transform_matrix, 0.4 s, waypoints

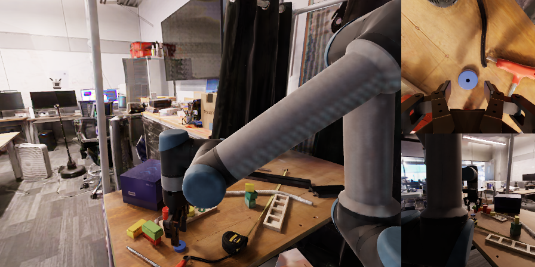R 459 191 51, 0 0 -100, -51 86 0, 50. Camera 48 473 471, 71 -66 -24, -68 -73 -3
matrix: -0.859 -0.511 0.005 0.459 -0.511 0.859 -0.002 0.191 -0.003 -0.004 -1.000 0.051; gripper: 0.050

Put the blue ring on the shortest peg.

matrix: -0.860 -0.510 0.004 0.458 -0.510 0.860 -0.001 0.191 -0.003 -0.003 -1.000 0.021
